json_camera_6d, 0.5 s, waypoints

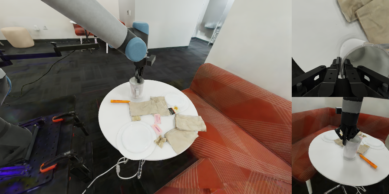R -43 -111 664, -7 73 68, -30 63 -72, 7. Camera 484, 8 -73 -68
{"arm": {"position": [-0.043, -0.111, 0.664], "rotation": [0.953, 0.251, -0.171, -0.295, 0.632, -0.716], "gripper": 0.007}}

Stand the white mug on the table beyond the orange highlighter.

{"arm": {"position": [-0.045, -0.102, 0.671], "rotation": [0.952, 0.257, -0.166, -0.295, 0.630, -0.719], "gripper": 0.029}}
